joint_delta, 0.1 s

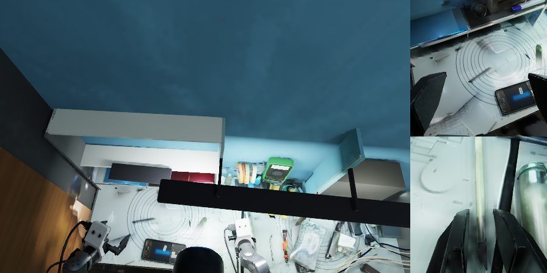R joints -2 -28 15 -35 43 54 -25, 244 -123 10, 69 17 -70, 25 -97 0, 23. L joints 39 67 104 -36 -68 85 -50, 161 271 241, 72 -30 -62, -38 -93 2, 82. Camera 30 1 1137, 47 3 -88, 8 -100 1

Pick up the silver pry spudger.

R499500501500501502500477 L501476484477517455484460
